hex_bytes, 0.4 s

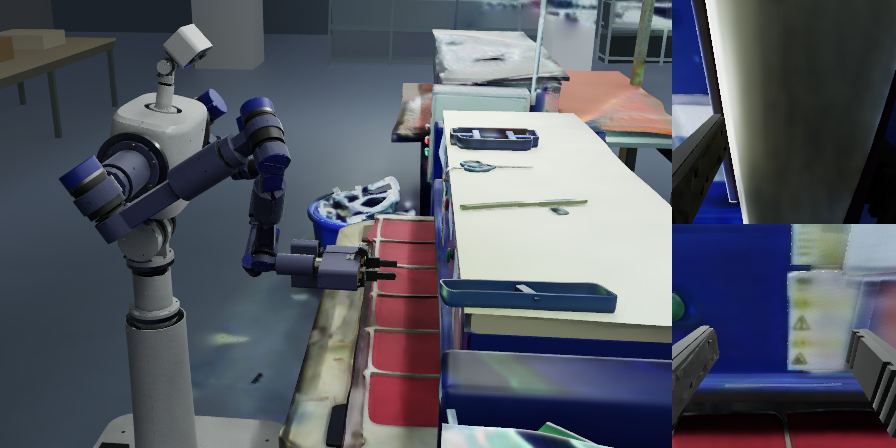R 118 681 1574, 99 0 -13, -13 0 -99, 59. L 8 969 2273, 99 0 -12, 0 100 0, 47. Base. Head -3 48. Camera 993, 0 34 94, 100 0 0

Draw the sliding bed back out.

7FE7FB7FF800800800456800800800800800800FFF8008007FD800800
